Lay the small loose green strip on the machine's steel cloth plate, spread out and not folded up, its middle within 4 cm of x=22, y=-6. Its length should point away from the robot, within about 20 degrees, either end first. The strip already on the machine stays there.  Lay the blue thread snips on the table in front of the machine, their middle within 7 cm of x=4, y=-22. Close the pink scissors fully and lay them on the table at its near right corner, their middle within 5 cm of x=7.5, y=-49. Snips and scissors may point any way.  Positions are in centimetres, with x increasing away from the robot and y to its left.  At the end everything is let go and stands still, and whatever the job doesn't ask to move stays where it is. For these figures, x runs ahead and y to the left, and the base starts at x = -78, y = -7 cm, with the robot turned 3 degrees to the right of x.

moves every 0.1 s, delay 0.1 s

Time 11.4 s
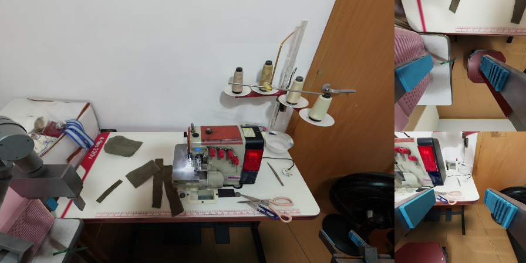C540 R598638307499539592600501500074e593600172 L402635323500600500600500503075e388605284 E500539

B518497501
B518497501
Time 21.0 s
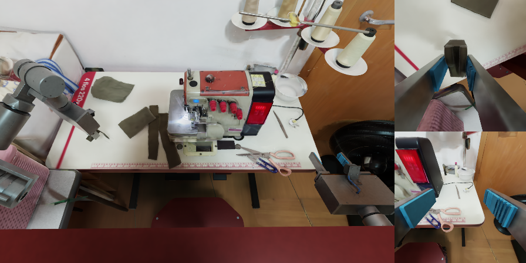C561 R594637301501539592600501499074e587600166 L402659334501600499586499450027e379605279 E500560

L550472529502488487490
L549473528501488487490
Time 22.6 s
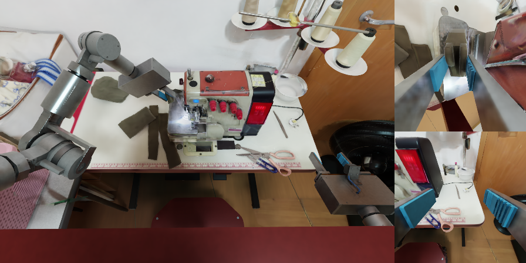C561 R594637301501539592600501498074e587600166 L474644362550585518586450500027e415598291 E500560

L509517474
L509518478
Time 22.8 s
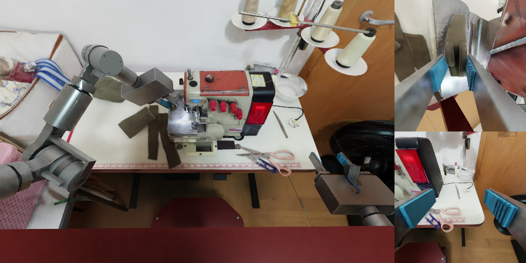C561 R594637301501539592600501498074e587600166 L476647356550585518586449499027e414604287 E500560

L507514484e494511491
L506511488e491506496
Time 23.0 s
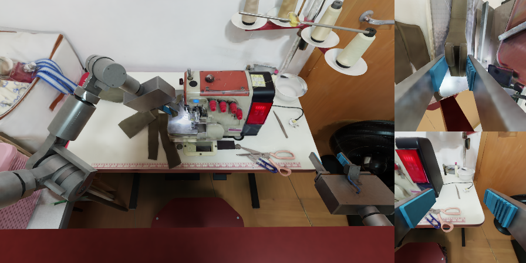C561 R594637301501539592600501498074e587600166 L477650352550585518586450500027e414607285 E500560

L502506495
L500502498
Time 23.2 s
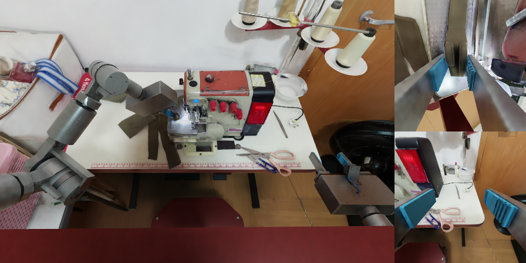C561 R594637301501539592600501498074e587600166 L479653349549585517587450499027e412608284 E500560

hold
hold
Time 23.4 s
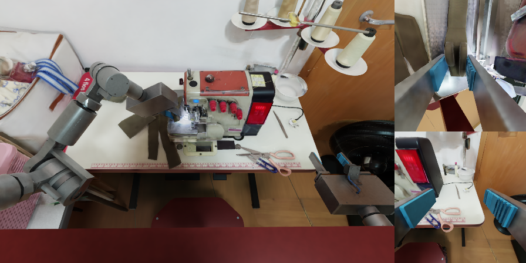C561 R594637301501539592600501498074e587600166 L479653349549585517587450499027e412608283 E500560

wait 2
L500500500499500500514
L500500500499500500511
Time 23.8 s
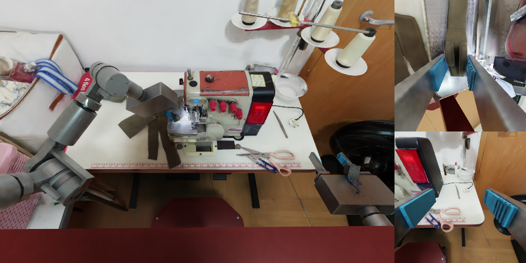C561 R594637301501539592600501498074e587600166 L479653349549585517587450499029e411608283 E500560

L501500501500500500506
L500500500
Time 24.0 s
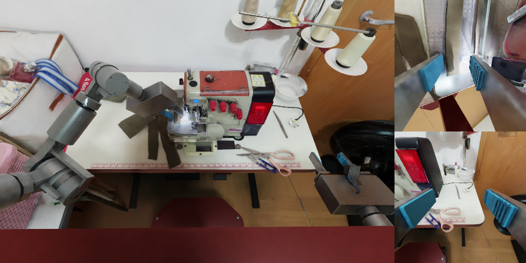C561 R594637301501539592600501498074e587600166 L479652349550585517586449500040e411608284 E500560

hold
hold
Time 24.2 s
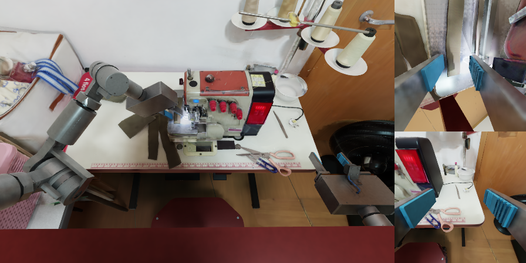C561 R594637301501539592600501498074e587600166 L479653349550585517586450500039e411608284 E500560

hold
L493490498
L487479495
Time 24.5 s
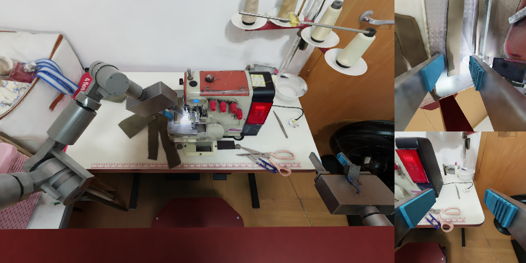C561 R594637301501539592600501498074e587600166 L478652349550585517586450500039e411608284 E500560

L473475490500500504500
L462476485499500507500
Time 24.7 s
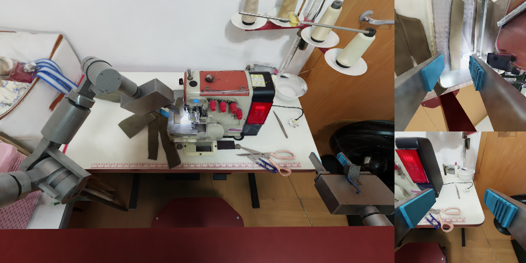C561 R594637301501539592600501498074e587600166 L476649348549585517587450500039e410608284 E500560

L456477483498500509500
L454478482498500510500
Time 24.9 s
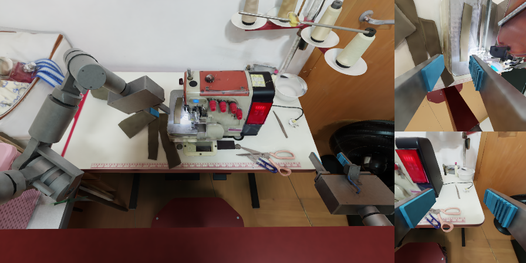C561 R594637301501539592600501498074e587600166 L468643345545588516589454500039e406607285 E500560

L453478482499501510500
L454478482499501510500
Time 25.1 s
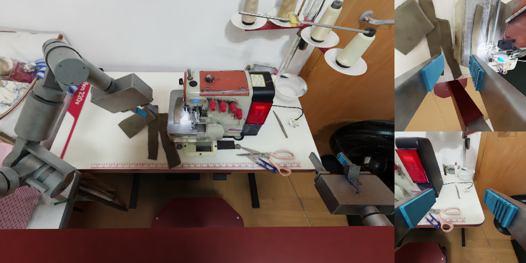C561 R594637301501539592600501498074e587600166 L456637340537592515593463500039e401605286 E500560

L473488490499500506500
L493497498
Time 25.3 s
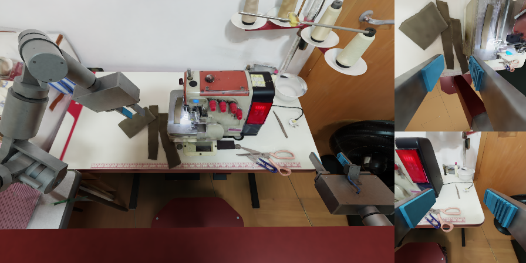C561 R594637301501539592600501498074e587600166 L447633337531594514595469500039e398603287 E500560

hold
hold
